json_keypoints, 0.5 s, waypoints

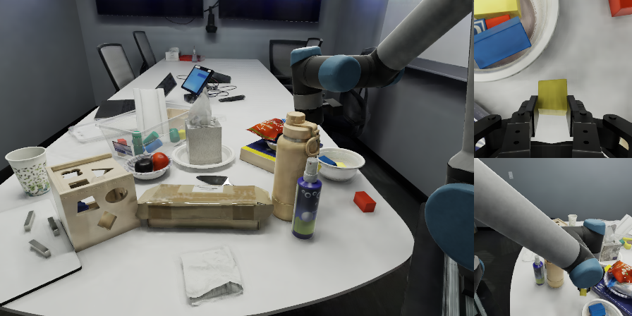R 434 -189 87, -17 -7 -98, -55 83 4, 25. Camera 192 551 437, 51 -75 -43, -82 -57 2
{"arm": {"points": [454.6, -180.6, 204.6, 446.4, -207.7, 85.8, 421.5, -169.9, 87.5]}}

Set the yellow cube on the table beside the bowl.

{"arm": {"points": [460.0, -166.0, 189.9, 436.1, -185.8, 73.6, 426.3, -168.2, 74.3]}}
